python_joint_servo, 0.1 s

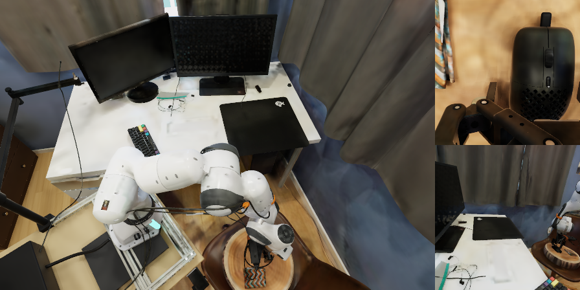R joints -43 61 -3 -106 23 160 -31, 354 -396 -184, -3 12 -99, 57 81 8, 88. Camera 26 -446 1039, 37 44 -81, 77 -64 0
arm.servo_j([-0.751, 1.071, -0.060, -1.842, 0.396, 2.789, -0.544])
arm.gripper.move(0.088)

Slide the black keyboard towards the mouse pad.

arm.servo_j([-0.748, 1.063, -0.062, -1.853, 0.397, 2.789, -0.542])
